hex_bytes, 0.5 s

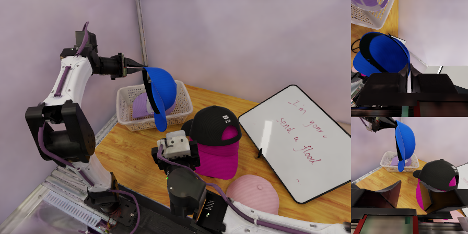R 1 464 322, -11 0 99, 98 -14 11, 56. L -120 378 596, 77 40 50, 1 -79 62, 2. Camera 732, 0 73 68, 100 1 0

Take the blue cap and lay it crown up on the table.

8457BD8757D684E86F5B28008047E47D47F174EFFF
